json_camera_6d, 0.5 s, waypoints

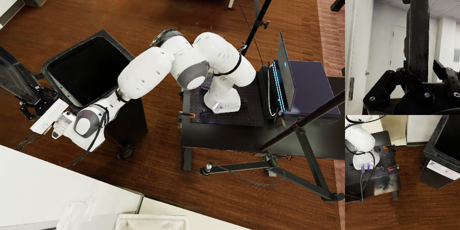R -563 -88 713, -79 -61 -9, 57 -78 26, 55. Camera 1058, 1 -44 -90
{"arm": {"position": [-0.563, -0.088, 0.713], "rotation": [0.229, -0.158, -0.961, 0.571, -0.777, 0.264], "gripper": 0.055}}

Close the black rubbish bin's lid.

{"arm": {"position": [-0.479, -0.141, 0.761], "rotation": [0.441, -0.474, -0.762, 0.687, -0.368, 0.627], "gripper": 0.054}}
